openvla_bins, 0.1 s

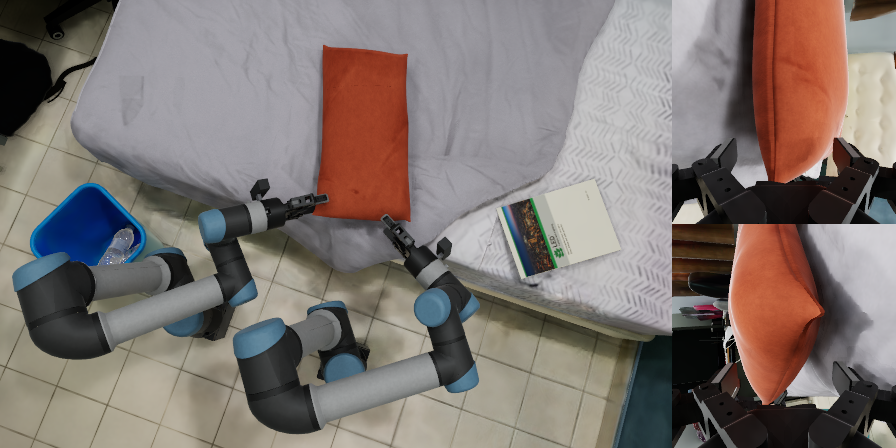R 128 2 1242, -61 -70 37, 16 35 92, 85. L -43 -53 1247, 88 -21 42, 37 -25 -90, 85. Camera 1804, 0 -15 -99

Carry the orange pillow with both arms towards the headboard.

127 127 128 128 128 128 255 130 127 128 128 128 128 243
